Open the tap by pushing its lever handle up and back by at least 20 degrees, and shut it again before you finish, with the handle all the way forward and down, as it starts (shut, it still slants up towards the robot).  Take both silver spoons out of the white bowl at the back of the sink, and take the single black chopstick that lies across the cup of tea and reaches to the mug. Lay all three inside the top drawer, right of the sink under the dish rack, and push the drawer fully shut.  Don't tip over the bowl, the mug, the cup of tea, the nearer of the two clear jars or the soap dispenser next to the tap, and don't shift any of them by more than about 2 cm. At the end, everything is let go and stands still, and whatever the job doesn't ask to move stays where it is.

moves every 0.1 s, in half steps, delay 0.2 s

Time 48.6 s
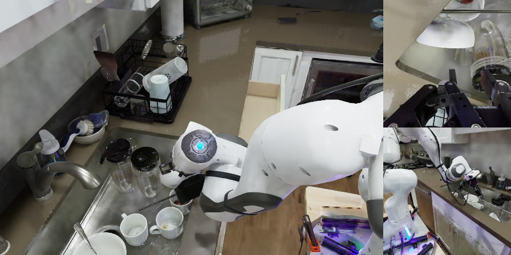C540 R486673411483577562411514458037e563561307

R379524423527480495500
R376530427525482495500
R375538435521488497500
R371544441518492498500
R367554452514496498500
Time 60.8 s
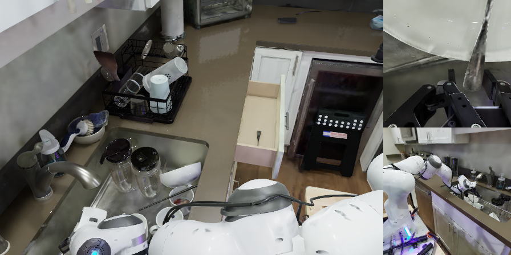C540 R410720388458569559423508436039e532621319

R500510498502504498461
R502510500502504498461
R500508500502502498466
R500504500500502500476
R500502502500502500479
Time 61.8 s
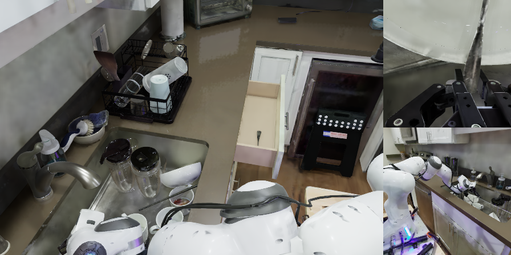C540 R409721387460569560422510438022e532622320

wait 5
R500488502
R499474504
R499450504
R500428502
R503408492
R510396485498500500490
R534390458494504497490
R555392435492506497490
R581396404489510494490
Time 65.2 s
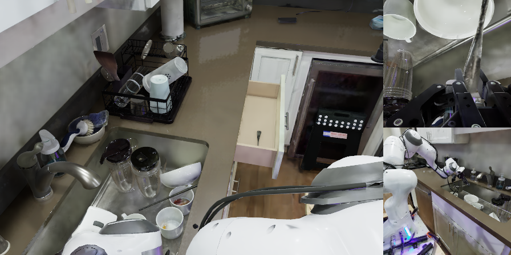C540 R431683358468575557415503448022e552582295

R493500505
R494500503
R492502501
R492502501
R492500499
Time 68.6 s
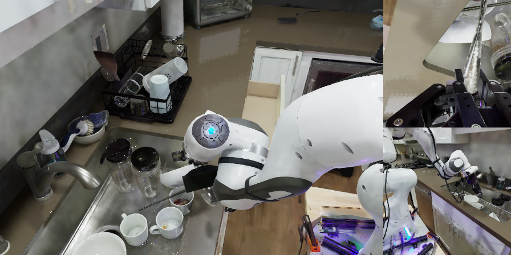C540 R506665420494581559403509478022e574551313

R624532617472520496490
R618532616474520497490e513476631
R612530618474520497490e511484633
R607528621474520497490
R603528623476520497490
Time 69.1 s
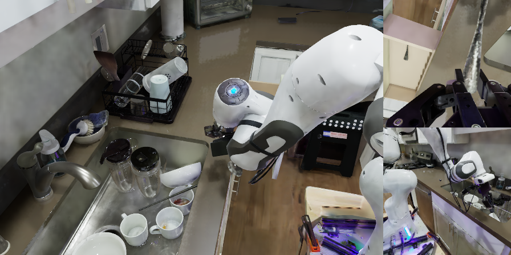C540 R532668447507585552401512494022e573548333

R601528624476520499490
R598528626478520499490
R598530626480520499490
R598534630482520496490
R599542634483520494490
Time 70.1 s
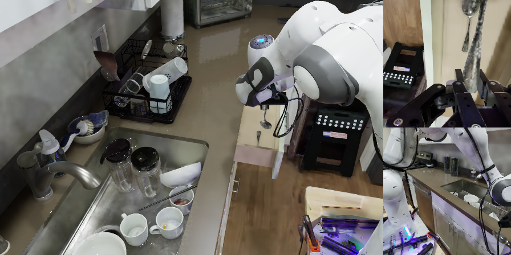C540 R575678499525592531404518522022e570562377

R524636636492500497490
R508638606494496499490
R497632580494496499490
R489626549496496501490
R484618532496496501490
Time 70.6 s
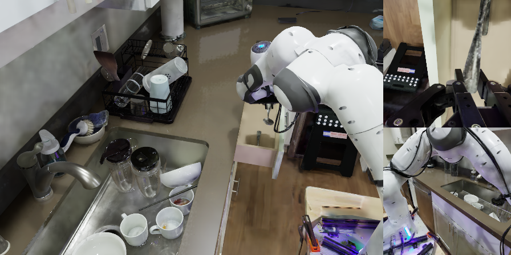C540 R584698521528592528405521524022e570584397

R482612518497496504490
R482610514
R486598512
R489586511
R489574511
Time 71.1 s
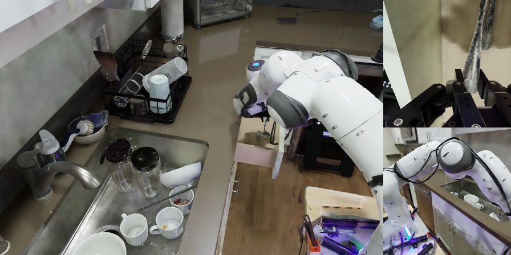C540 R584718523528592526405523523022e570600404

R489564511
R487544510
R487528508
R487514508501500504514
R487508506501500504510
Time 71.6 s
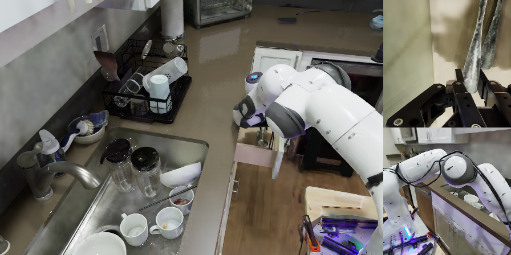C540 R584728524528592526405523522022e571608407

R489506505501500504510
R492508501
R494508499
R496508499
R496504499
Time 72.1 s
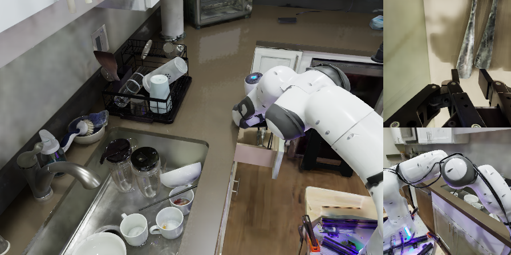C540 R583729525527592527405522523031e571609407

hold
hold
hold
hold
hold
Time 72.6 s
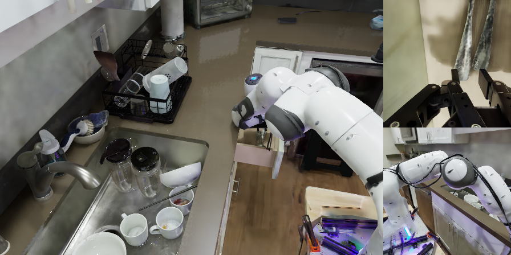C540 R582730525527592527405521523031e571610407

hold
hold
hold
R500468498
R500438498
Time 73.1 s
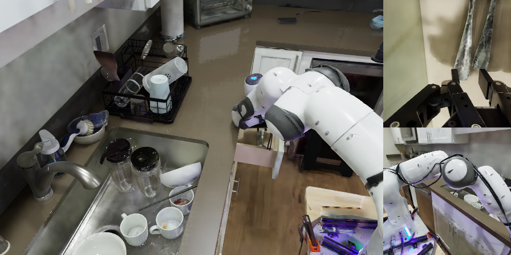C540 R582729525527592527405521522031e571609407

R501400496
R503370492
R500354466
R498348441492502499500
R492352406490504499500
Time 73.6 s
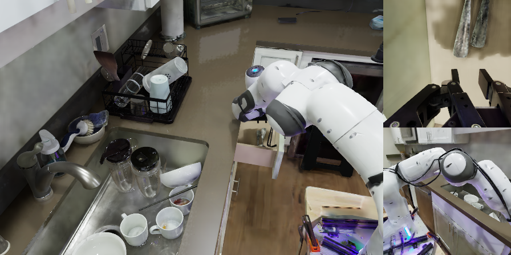C540 R582716529526591531404520521031e570601404

R489356382490504499500
R482364360490498497500
R476370348489494494500
R459388335487482492500
R448402330487474492500
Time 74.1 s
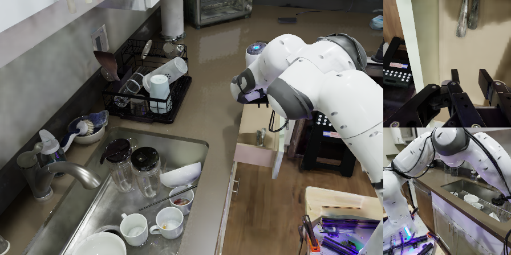C540 R577690519526591532404521520031e566581392

R434426328487462490500
R424444331487452488500
R419458338488446486500
R416466344490442487500
R415468350490440487500
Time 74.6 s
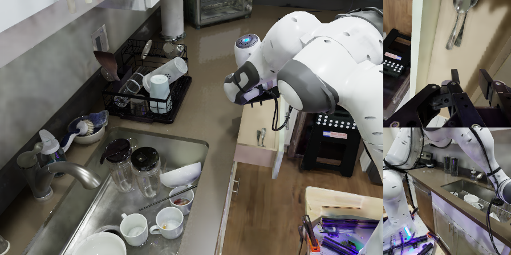C540 R561676496526590534404529495031e565563372

R416468354490438487500
R416468356490438487500
R416466358490438487500
R416472360489438489500
R417476362489440489500
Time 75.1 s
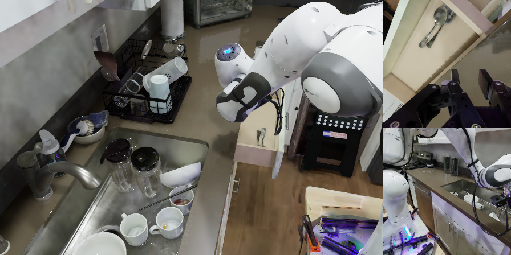C540 R541670474521589540417538459031e569552357

R421486366490440487500
R423492369490440485500
R424500373488440484495e556470485
R424506375488440482495e546476488
R425512379490440483500
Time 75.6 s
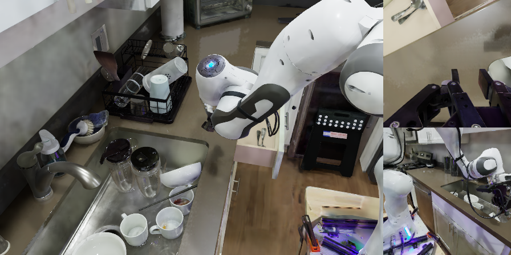C540 R520667452512589544443543430030e575547349

R425516383490440481500
R424524385492440481500
R422530389492438481500
R421538395494438481500
R418546402496438481500
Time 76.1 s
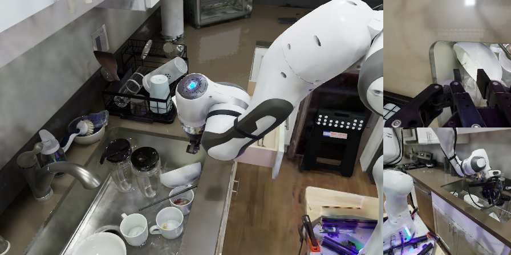C540 R501671431504590542479542412026e575546346

R415552408496440481500
R411558414496440481500
R406564419496440483500
R403568423498442484500
R415596456498452486500
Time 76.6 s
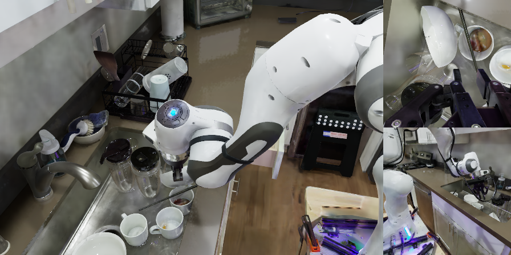C540 R484679411496592539520539410026e568550342

R425620486500464488500
R447630521501478492500
R462630543503490494500
R477592539
R484554526
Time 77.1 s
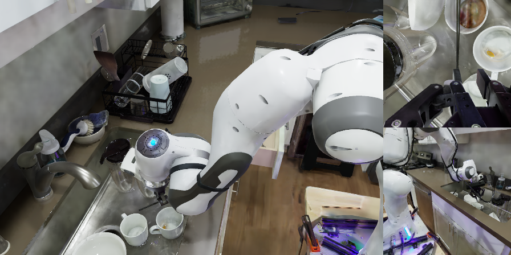C540 R472697405493593536543536417026e556560342

R488520513
R492502503
R496498499
hold
hold
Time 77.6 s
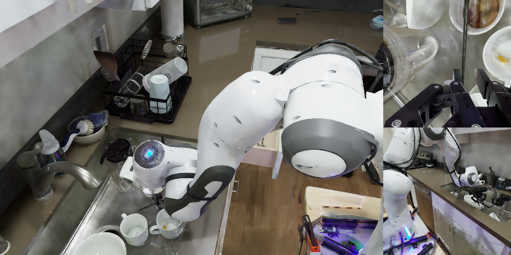C540 R469704409493592537543536418026e549567344

R504502499
R504502499
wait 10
R501522508
R502544516
R501568526500502502500
R495584536
R485582536
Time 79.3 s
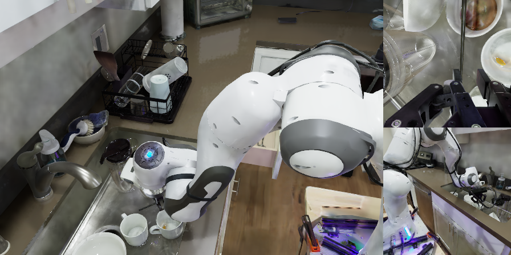C540 R472707409496593537543535417026e548569345

R481574536501500504500
R476560529
R475548525
R475534519
R478528513
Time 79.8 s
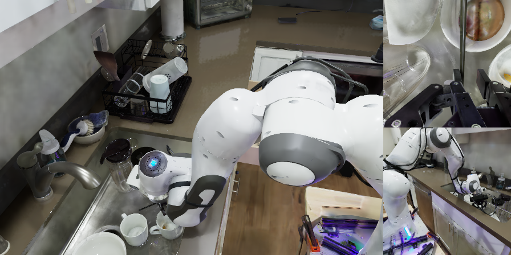C540 R473720414497593536542534416026e543577348

R479518509
R481510508501498506500
R481504508501498506500
R483502506
R483502506501498504474
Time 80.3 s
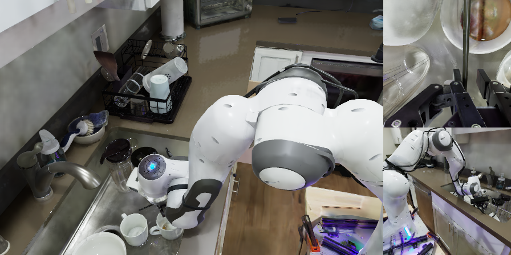C540 R472723415497593536541534416026e541580349

R485504506501498504474
R487504506501498504478
R491504505502498502488
R496504503502498502494
R498502502500500500494
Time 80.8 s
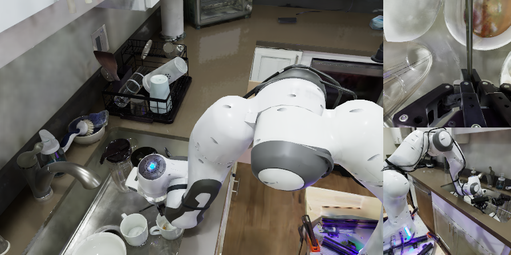C540 R470723416495593537541536416006e541581350

R500502500500500500494
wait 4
R498488498
R494476497
R487454494
R481436491
R478416487
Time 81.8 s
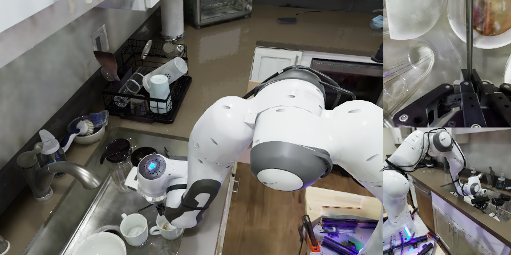C540 R469722416494593537541536416006e541581350

R480402483
R486388480
R492380481
R502364482499500494494
R512350483499500494494
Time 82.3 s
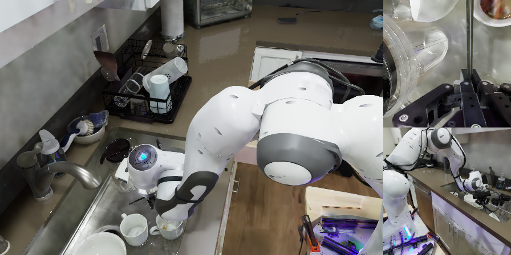C540 R462710416492592538541538417006e544575349

R518356484499500494494
R526364485499500494494
R534404486499500494494
R538442487499500494494
R538470489499500492494
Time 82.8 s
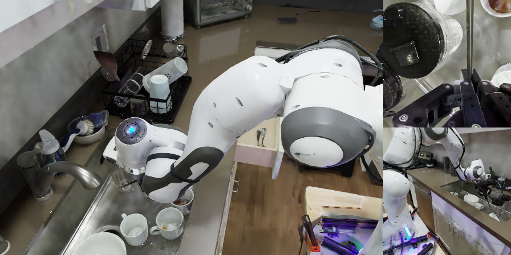C540 R458688415492592537540537416006e551566348

R536484489499498492494
R532484490501498492494
R530482490501500494494
R525480491
R519482492
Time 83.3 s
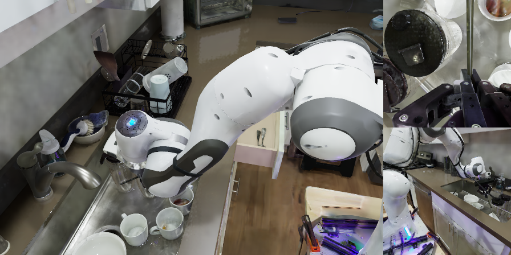C540 R461687415493593537541536416006e554562347

R511488495
R506494499
hold
R497504504
R496506503
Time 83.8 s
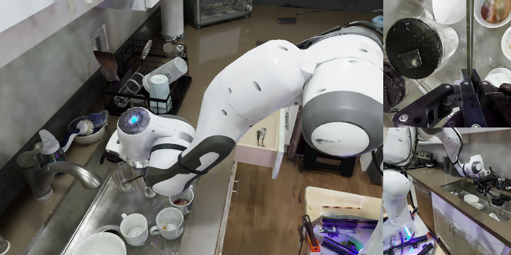C540 R464684414495593537542536416006e556560347

R494504503
R494504503
R494504503
R494504503
R494504503
R494504503
R494504503
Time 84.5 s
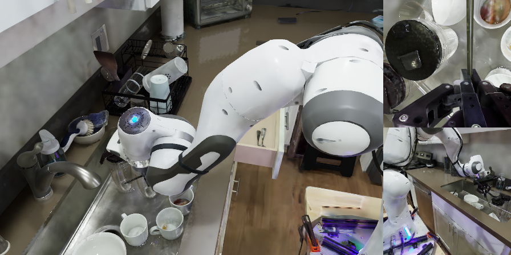C540 R464684414495593537541536416006e556560347

R494504503
R494502503
R494502501
R494500501
hold
hold
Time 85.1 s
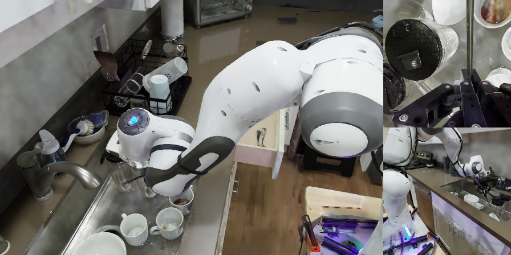C540 R463684414495593537541536416006e556560347

hold
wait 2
R524492501496510503494
R546484504493522507495
R578472506487538510495
R606460504482548516494
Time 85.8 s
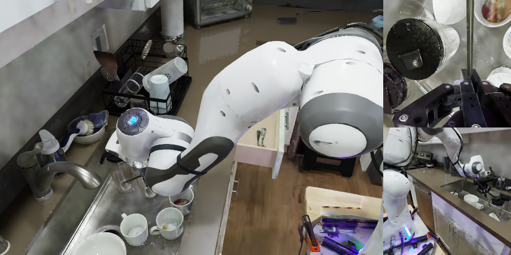C540 R464684415495593538538537415006e557559347

R624448496478556517495
R632442491475558519494
R635444490473560521494
R637450490473560521495
R636458496473560521495
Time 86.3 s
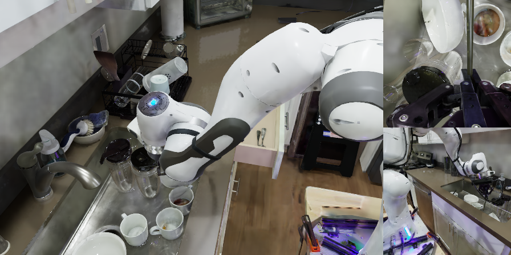C540 R482677421497595531501531405006e567552348

R635464502473560521495
R629470513473560521494
R626474523473560521494
R621480534473560521494
R615486543473560523495
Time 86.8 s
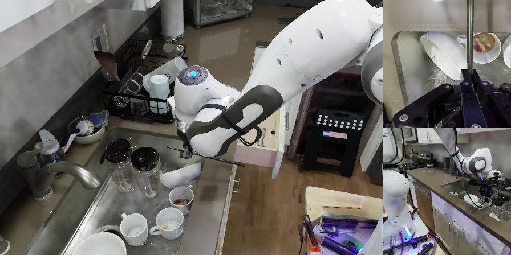C540 R502672428496597523465520408006e579545351

R611490549473560523494
R608494555475558521495
R605496558475556521494
R601496560475556521494
R596498567475554523495
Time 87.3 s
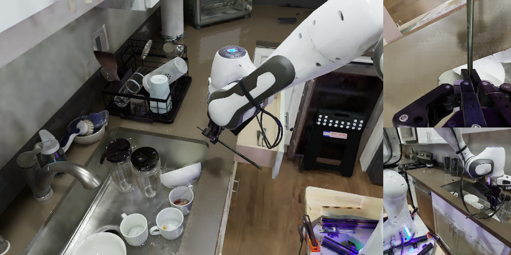C540 R522671443491599514430504428006e587543355

R591500575475554521495
R583506588477552521495
R578512597477552519495
R572520608477552519494
R569526616477552519495
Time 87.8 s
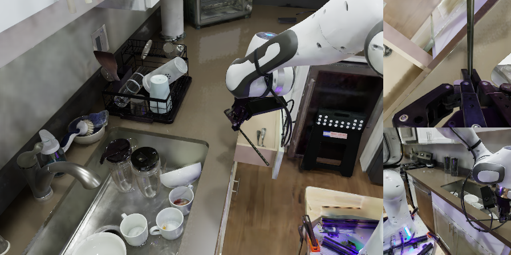C540 R541671459482598507409486461006e588545362

R564532627479552519494
R559536635479552519494
R552540642479552519495
R547542647479554519494
R541550651479552519495e489604628
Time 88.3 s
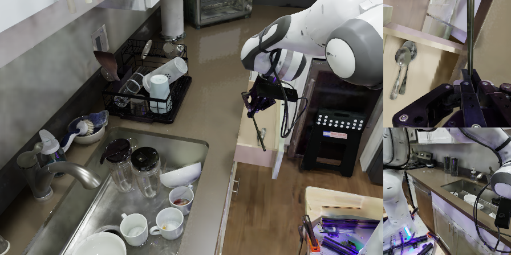C540 R557674481473596504404473498006e582554375

R539558650482548518494e503614630
R531572649486536516495
R527582649488526515494
R516598641492516511495
R508610634495508509494
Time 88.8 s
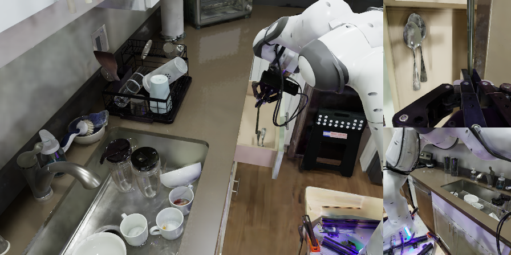C540 R568683506467594504409467527006e581571395

R500614609495502507495
R493612586497500508494
R488608561497500508495
R484602542499500508495
R482598530499500510494
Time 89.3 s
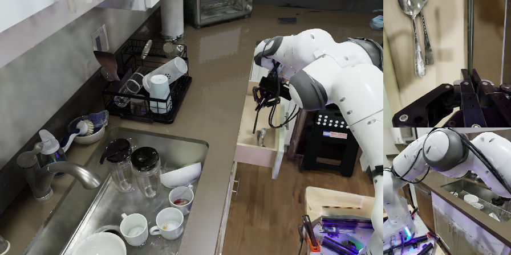C540 R572704523468595503410468531006e585595410

R483596522501500510495
R487584521501502510495
R489572523503502508495
R491558523505502509495
R489550523505502509494
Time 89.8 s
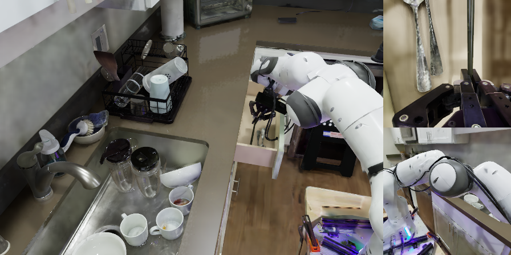C540 R571723524467594501410469531006e588610414

R489530523505502509494
R489514521505502509494
R491500521505504509514
R491492519503504508512
R492490517503504508510
